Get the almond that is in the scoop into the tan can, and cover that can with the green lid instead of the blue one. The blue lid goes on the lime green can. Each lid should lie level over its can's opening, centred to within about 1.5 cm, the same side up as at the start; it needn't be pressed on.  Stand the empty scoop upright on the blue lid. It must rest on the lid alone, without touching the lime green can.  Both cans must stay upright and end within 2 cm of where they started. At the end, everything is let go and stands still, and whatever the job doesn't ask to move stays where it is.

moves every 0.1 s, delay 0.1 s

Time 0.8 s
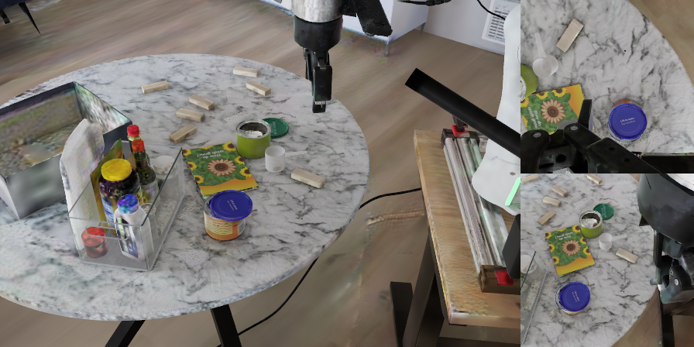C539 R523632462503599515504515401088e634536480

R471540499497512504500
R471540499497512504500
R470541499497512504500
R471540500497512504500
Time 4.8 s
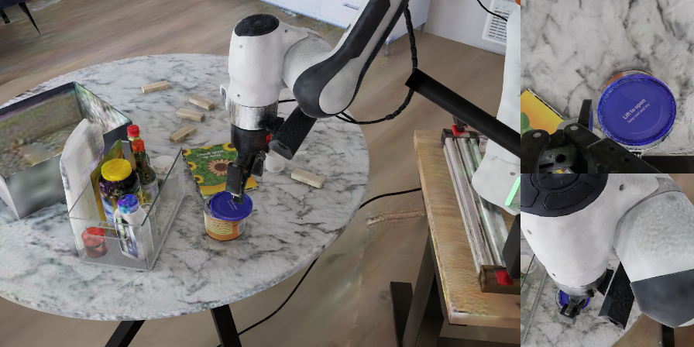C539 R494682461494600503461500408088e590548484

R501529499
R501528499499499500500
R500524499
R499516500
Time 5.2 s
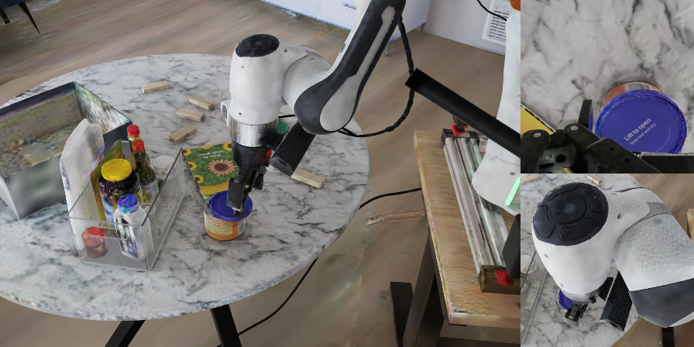C539 R495691460494600502462500408088e585551484

R496513502
R492510503
R492507503
R490504503
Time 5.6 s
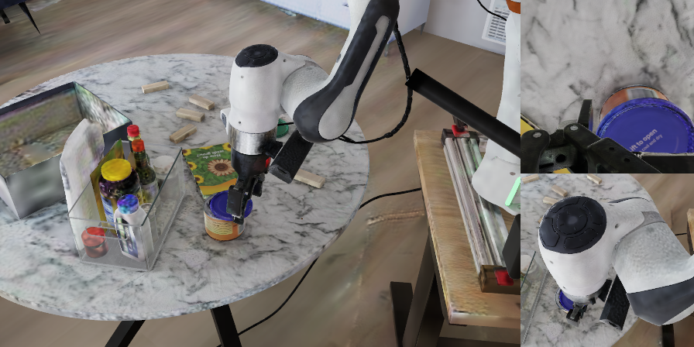C539 R493695461494600502462500408088e582553484

R490502503
R490501503
R492500503
R493500503
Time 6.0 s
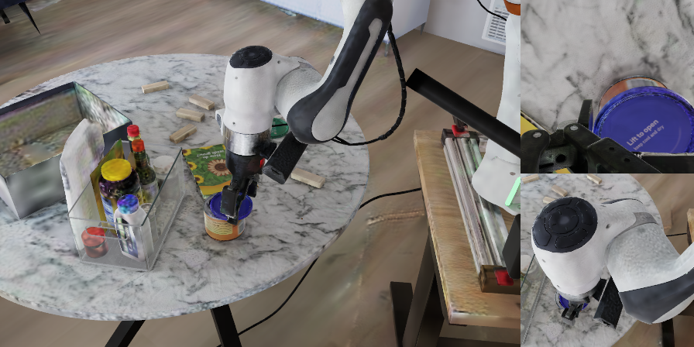C539 R490695462493600502461499408088e581555484

R493500504
R494500504
R496500504
R499500503
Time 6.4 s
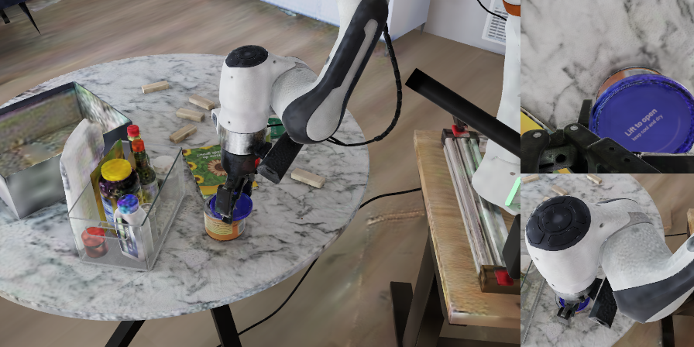C539 R488695462492600502460499408088e580555485

R501500503501498498500
R502500503501498498500
R502500503501498498500
R502499503
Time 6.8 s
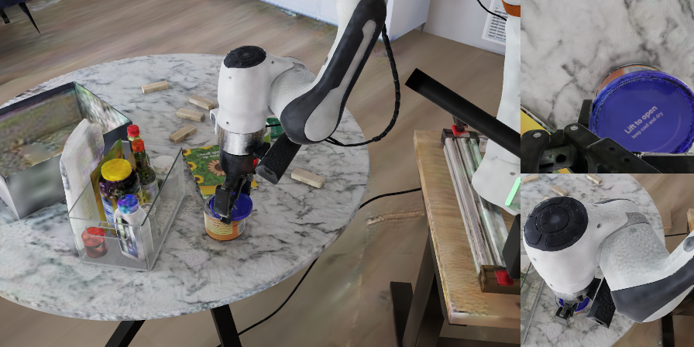C539 R488695462493600502461499408088e579556485

R501499502
hold
hold
hold
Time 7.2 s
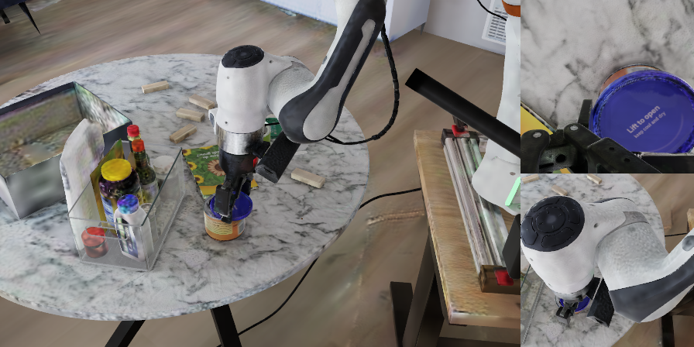C539 R488695463494600503462500407088e579556485

hold
hold
hold
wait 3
R501500499499500500460
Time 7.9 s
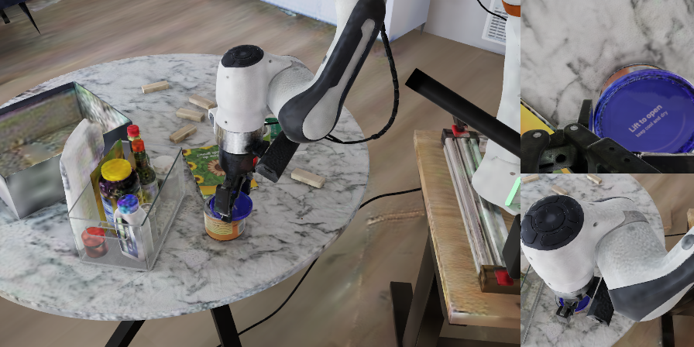C539 R488695463494600503462500407087e579556485

R501500499499500500460
R501500499499500500460
R501501498499500500460
R501501498499500500460
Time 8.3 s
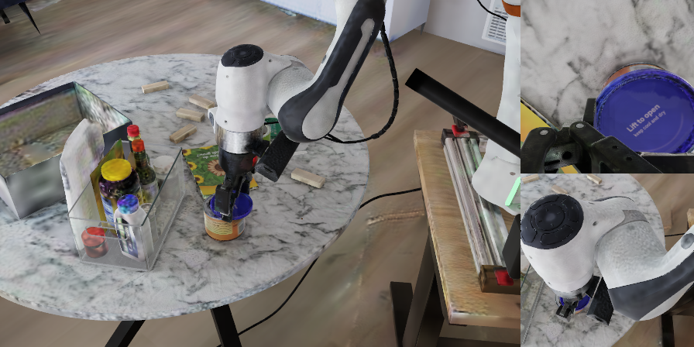C539 R488695463494600503462500407083e579556485

R501501498499500500460
R501495499
R501488499
R503476510500499499490
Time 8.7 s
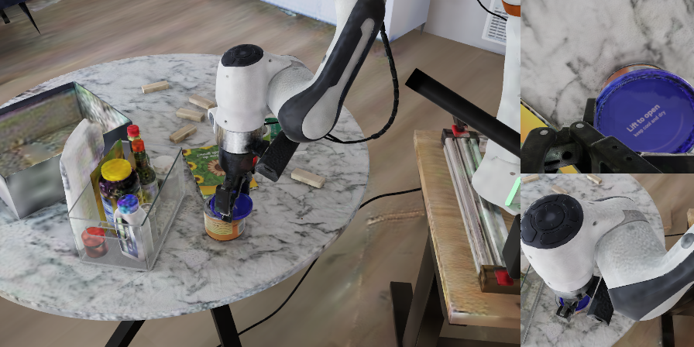C539 R488695463494600502463500407083e581555486

R504463521500497499490
R507463535500496499490
R509468545500495499490
R514477549501495499490
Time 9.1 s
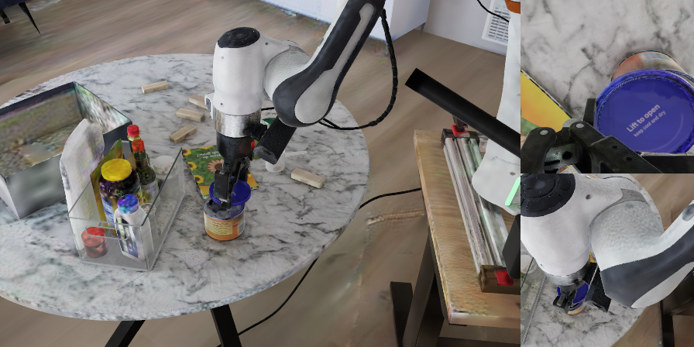C539 R487687473494600501467499406083e584552488

R515486534501496499490
R516491532500496499490
R516492533500496498490
R515491540500496498490
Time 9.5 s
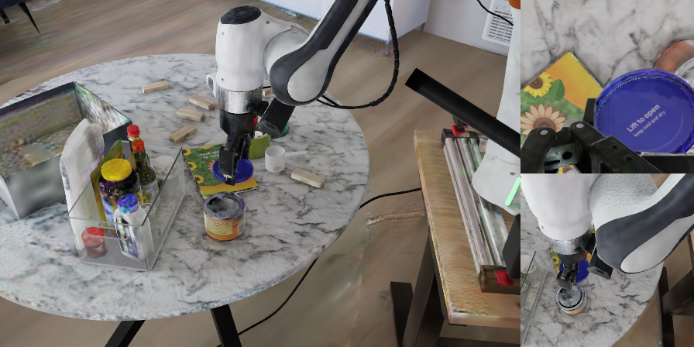C539 R489686484496600501471500404083e587550492

R513491532
R513491534500497499490
R513491536500497500490
R514491542500496499490
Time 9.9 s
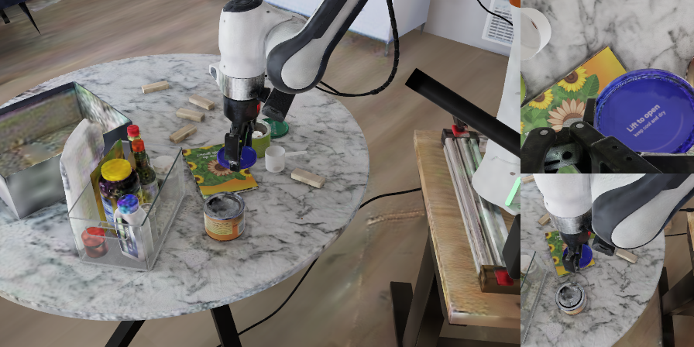C539 R491685495497600500475499403083e588550495

R513491533
R513492535501497499490
R513492537501497499490
R514492543501496499490
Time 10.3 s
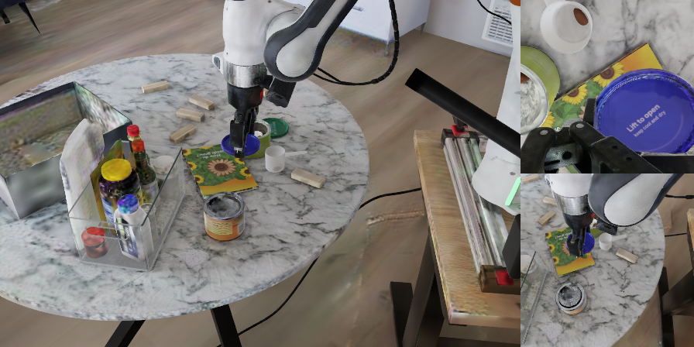C539 R493685506498600500478499402083e589549498

R512491533
R512492535501497500490
R511493537501497500490
R511493539500497499490
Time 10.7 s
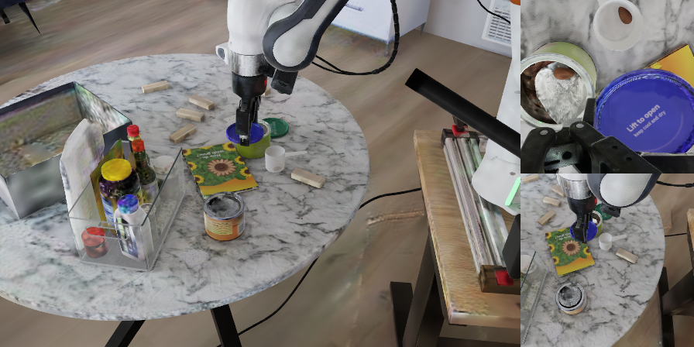C539 R495685517498600500482500402083e590549501

R511497543500496499490
R510500541500496499490
R507502537500496499490
R503502524
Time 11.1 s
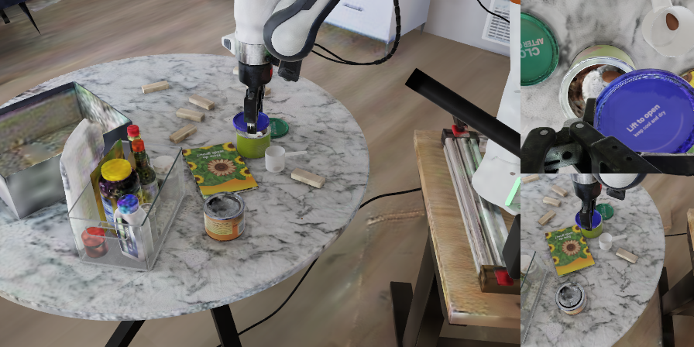C539 R499685528499600500486500401083e591549504

R500507516
R498511511500498499490
R497513510
R496513511
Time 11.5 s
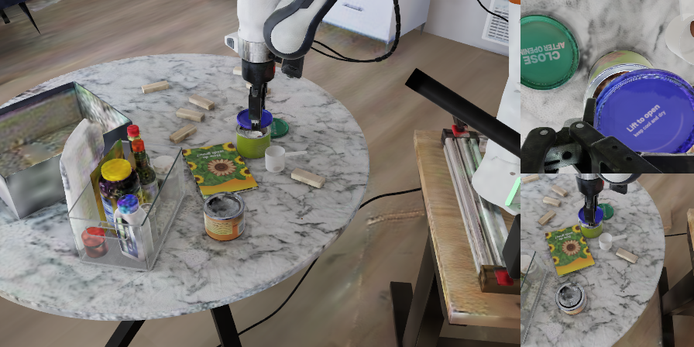C539 R500688532501600499488499401083e590551506

R495511512501499500490
R495508512
R494508510
R494508509
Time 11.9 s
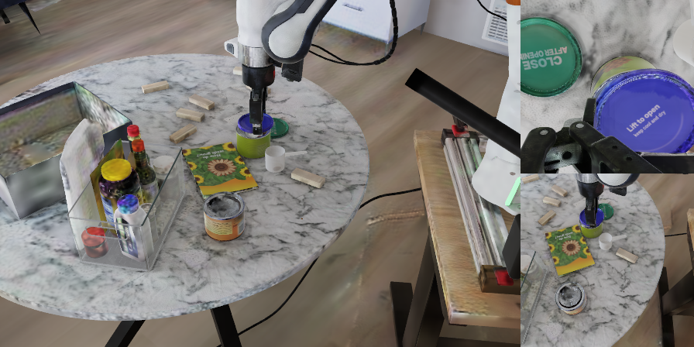C539 R500691533502600498489498401083e588552507

R494509508
R494508508
R494505508
R494503508
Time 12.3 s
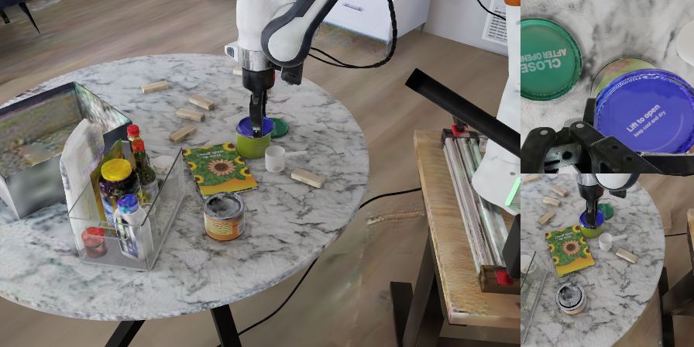C539 R500693533502600498489498401083e587553508

R494501508502499502490
R494500508502499502490
R495500506
R497500504
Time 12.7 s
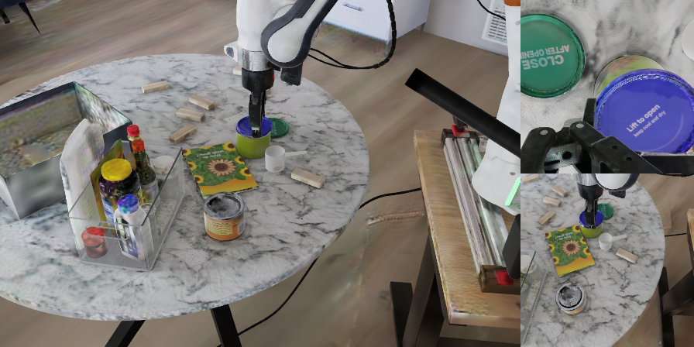C539 R499693534500600498489498401082e586554508

R498501502
hold
hold
hold
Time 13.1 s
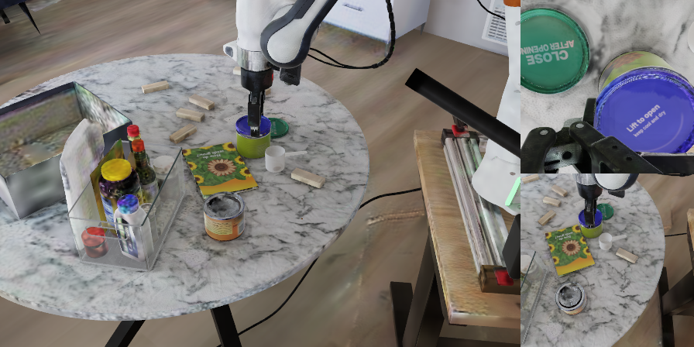C539 R499694535500600499490499401082e586554508

hold
hold
hold
R500499500500501500514
R500499499500501500506
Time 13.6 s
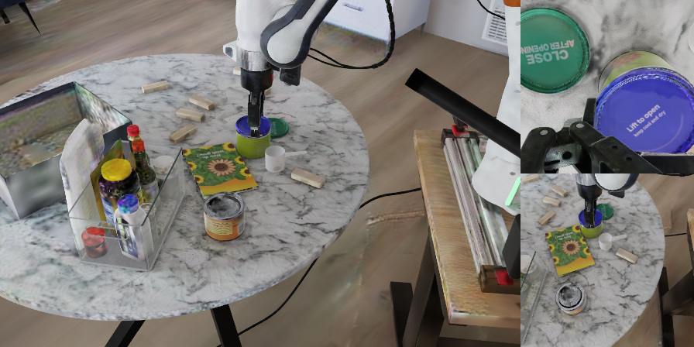C539 R499694535500600499490499400082e586554508

R500500499500501500506
hold
R503494499
R505487499
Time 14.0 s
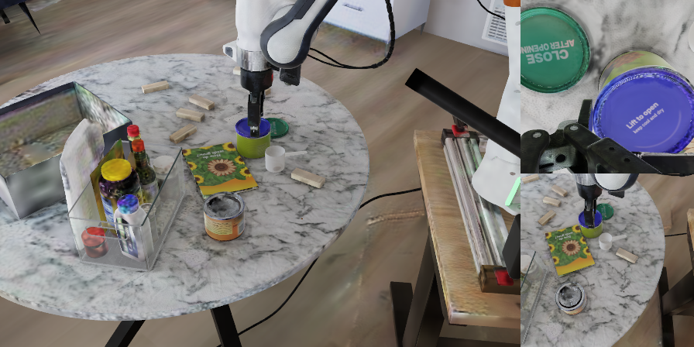C539 R498693535500600500490500400088e588553508

R514478493500496504500
R524470487500491509500
R537470477499486512500
R547474470498485513500
R550479471499486512500
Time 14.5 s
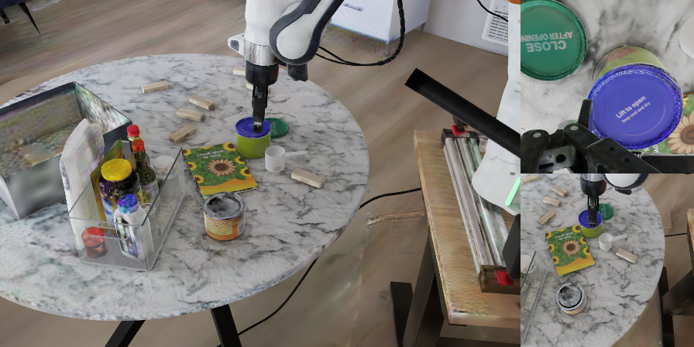C539 R503687530489599498502498400088e594548504

R548483474500488511500
R543487478500489509500
R537489483501491507500
R532490487501493506500
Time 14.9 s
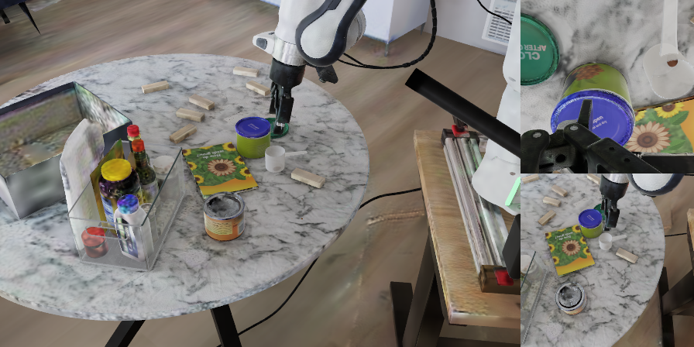C539 R511685524481598495511498401088e602543500

R527491490501494505500
R523492492501495504500
R520493494501495504500
R519494495501496504500
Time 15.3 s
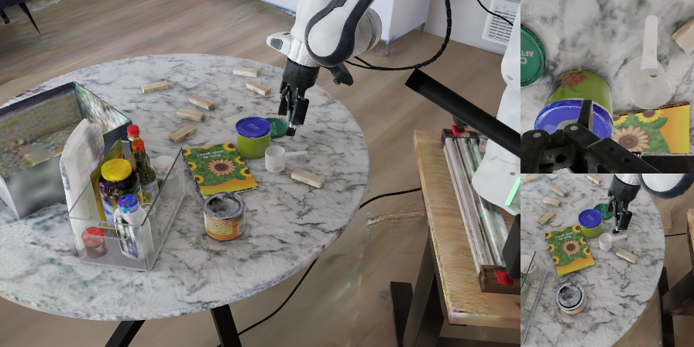C539 R515684521477597494516498401088e605541496

R518495495501496504500
R518495495502496503500
R516495496502497502500
R514495498502498502500
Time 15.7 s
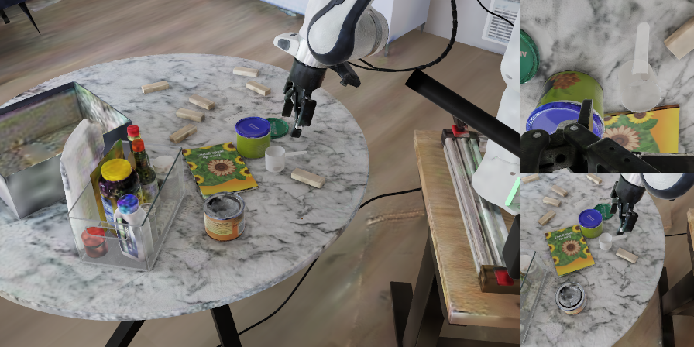C539 R517684519474596493519498402088e607540494

R512495499
R510495500
R510496500
R509496500
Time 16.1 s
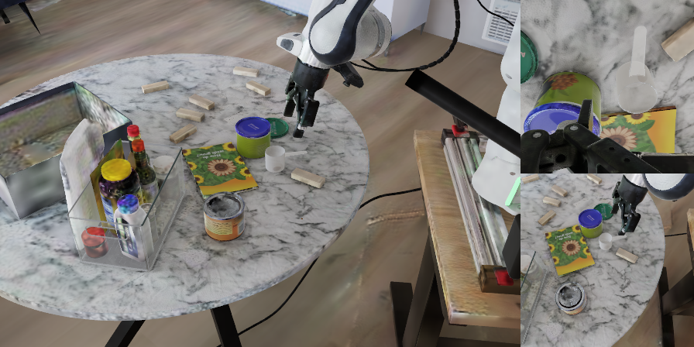C539 R518683519474596494520499402088e608540493

R508496500
R506497501
R503498501
R501499500
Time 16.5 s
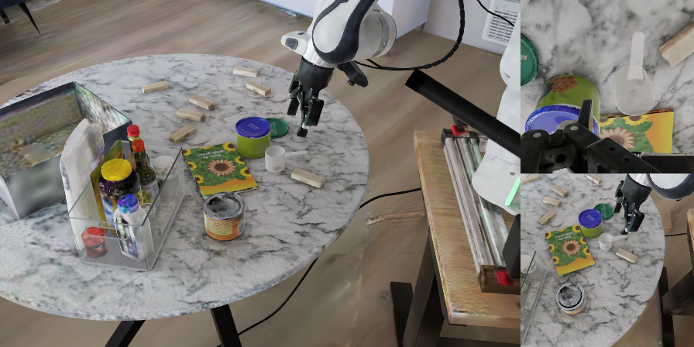C539 R520682519473596495520500402088e609539492

hold
hold
hold
hold
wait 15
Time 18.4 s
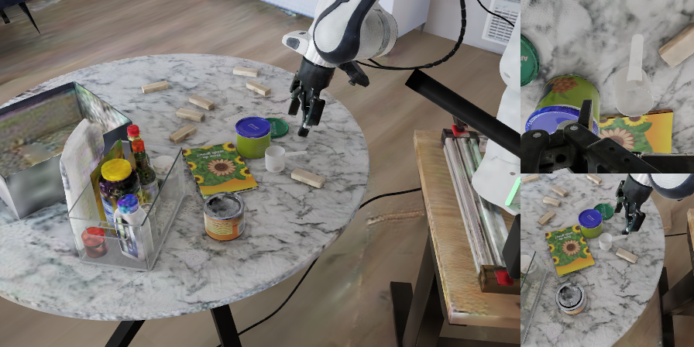C539 R521683519473596495521500402088e610539492

hold
hold
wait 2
R501506500500500500460
R502512500500499500460
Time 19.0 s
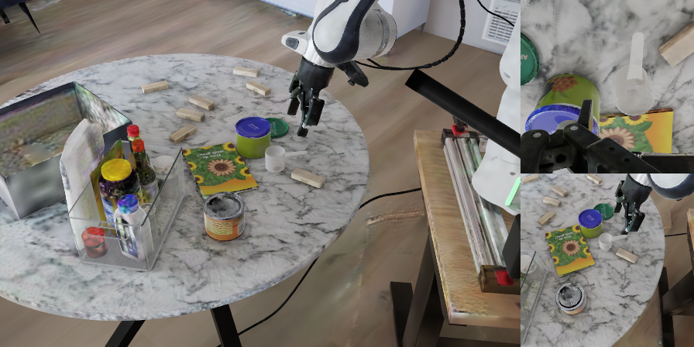C539 R520683519473596494520500402085e609539492

R503525501500498500460
R503533501500497500467
R502536501500497500476
R500528501501497500485
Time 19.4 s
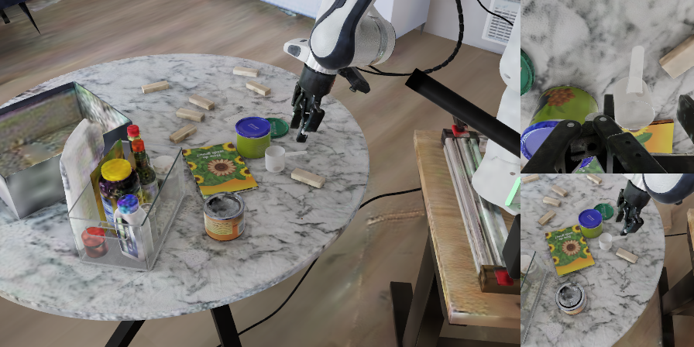C539 R522691518474596493522499402045e604542497

R498524502501498501494
R497519502
R497517502
R498516503501498501500
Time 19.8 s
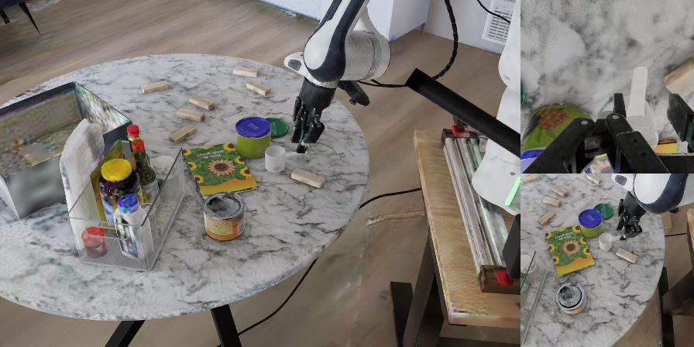C539 R522696518474596493522499403042e599544501

R498514503
R498510503
R498509502
R498508502
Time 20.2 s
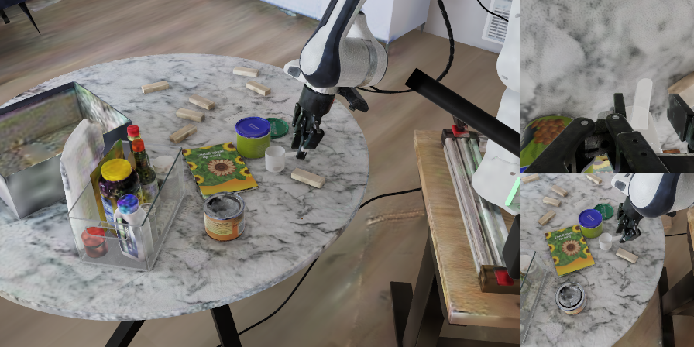C539 R522700519474596492523498403042e596547505

R499509502
R499508502
R499506502
R499504502
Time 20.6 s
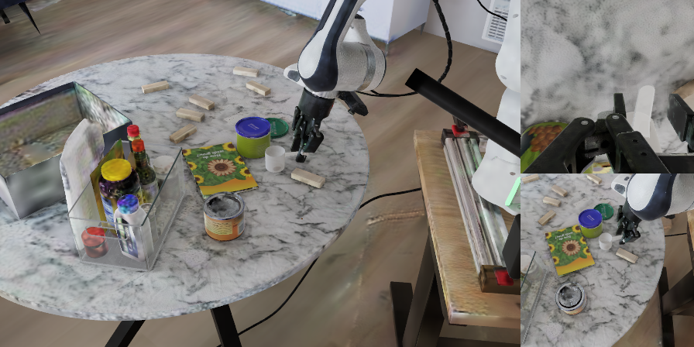C539 R522702518474596492523498403042e594548507

R499501502
R499500502
R499499503
R499499503
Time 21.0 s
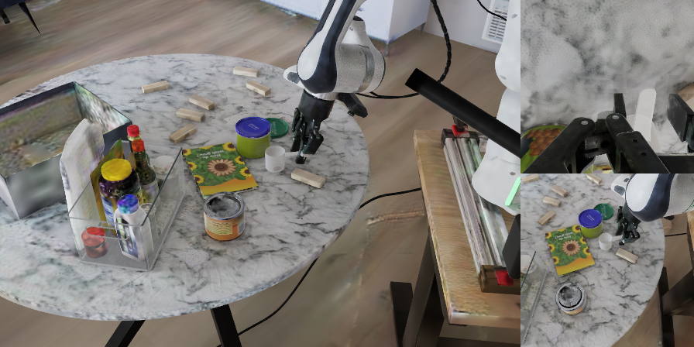C539 R522703519474596492523499403042e594549508

R500500502
hold
hold
hold
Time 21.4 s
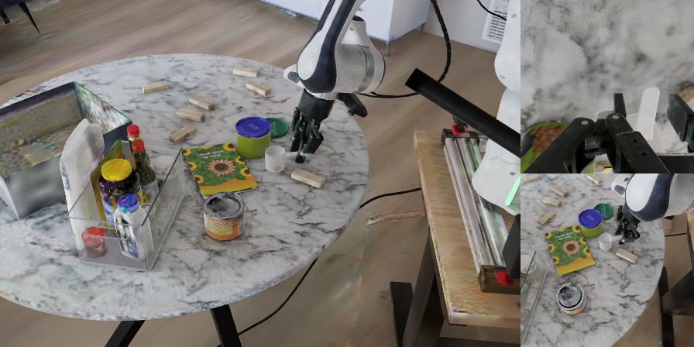C539 R522703519473596493524500403042e594549509

hold
hold
hold
R500499500500500500460
R500499500500500500460
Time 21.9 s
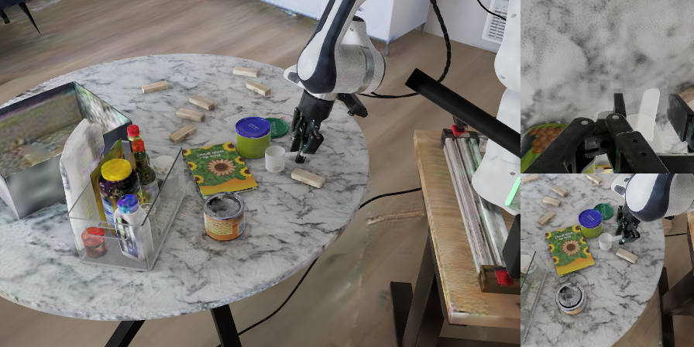C539 R522703519473596493524500403038e594549509

R500499500500500500462
R500499500500500500472
R500499500500500500481
R500499500500500500487
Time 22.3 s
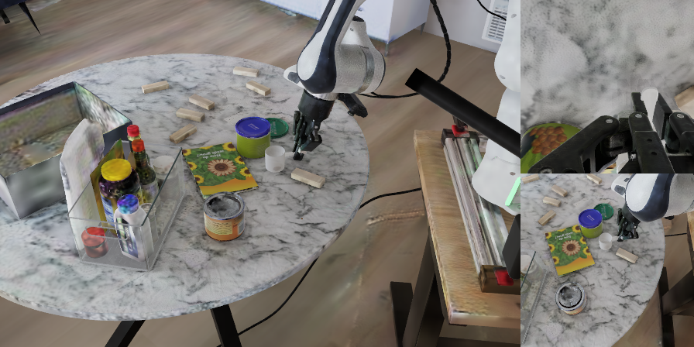C539 R522703519473596493524500403013e594549508

R500492500500500500487
R500486500500500499487
R500475499497506496490
R500465497493511493490
R499458493490516490490
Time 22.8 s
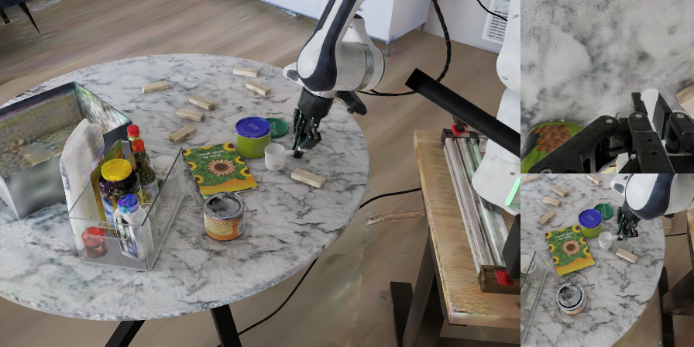C539 R521700520475597492520497402013e596547505

R499455490489519489490
R499458487488521487490
R500463484488522486490
R498470482488522485490
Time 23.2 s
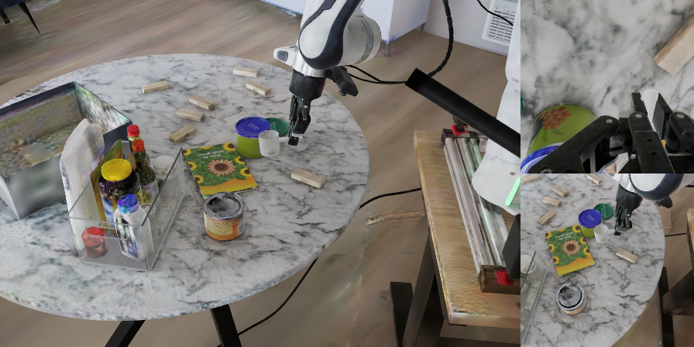C539 R518688516483597482498482402013e602542497

R496474480488522484490
R493479477488522484490
R491482476488523484490
R488485474488522484490
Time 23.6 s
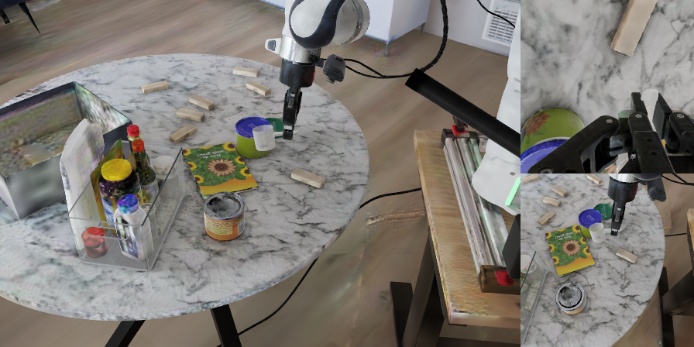C539 R515682509489596473478471407013e604541496

R486489472488522483490
R484492470488522483490
R482495469487523483490
R481496468487523483490
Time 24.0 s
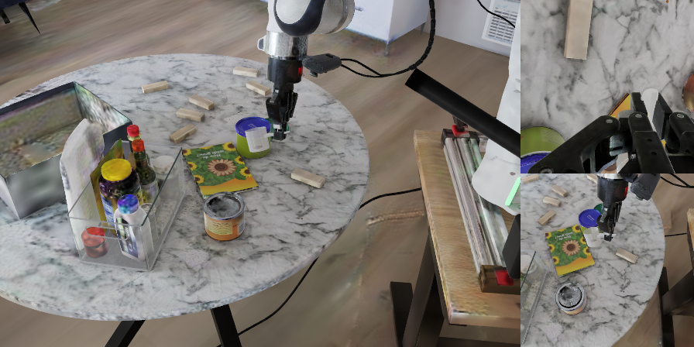C539 R510677500495593463456465418013e602542497

R480496467486523483490
R479495466486523483490
R479495466486523483490
R479495465486523483490
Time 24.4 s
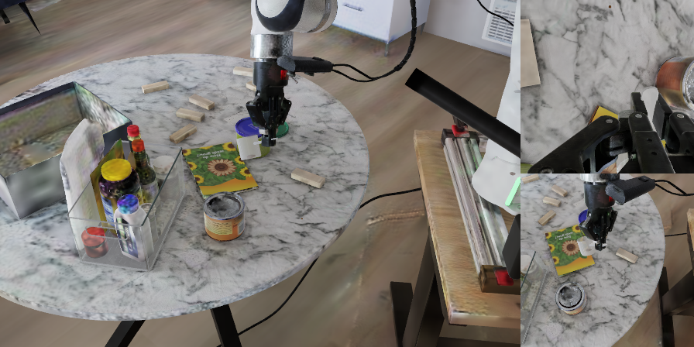C539 R503675490497587450432462437013e596545498

R479495465486523482490
R479494464486523482490
R479494464486523482490
R479494464486522482490
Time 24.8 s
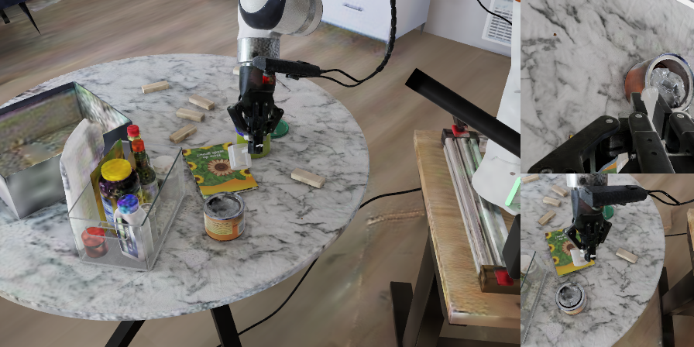C539 R496673481496580440418463456013e592547499

R480494464486522482490
R480494465486522482490
R481494465486522482490
R481493465486522482490
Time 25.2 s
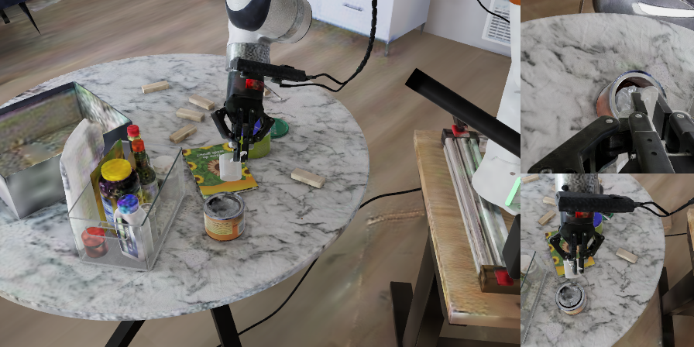C539 R488670469491571430406471483013e588550500

R481493464486521482490
R481493464486521482490
R480494464486521482490
R482496470485521483490
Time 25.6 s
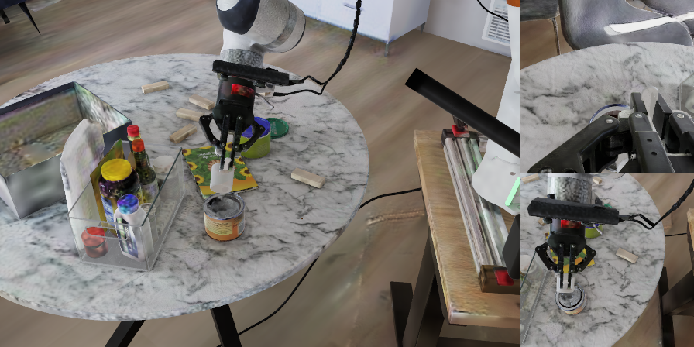C539 R483667460485563424402481504013e586552500

R483498475484521485490
R487500485482521489490
R491502493481520493490
R498504501480518496490
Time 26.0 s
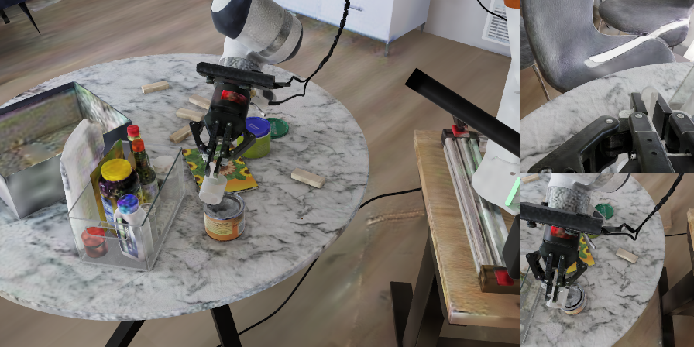C539 R476665454471548417405493529013e583554501

R504506507479517500490
R509505511478515503490
R512504512477513505490
R514502513476510506490
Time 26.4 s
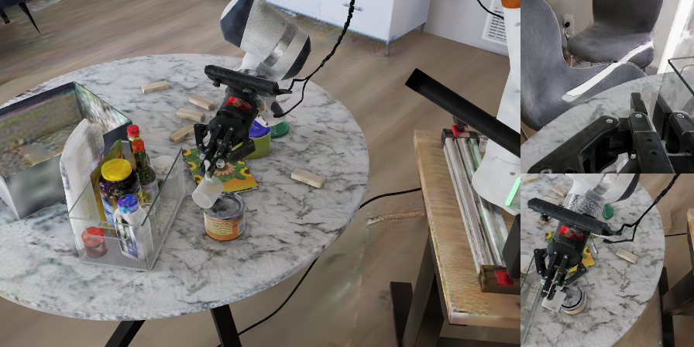C539 R475666458455528415411496546013e582557507

R514502513475508508490
R514502511476505509490
R514502509478502509490
R513502506481500508490
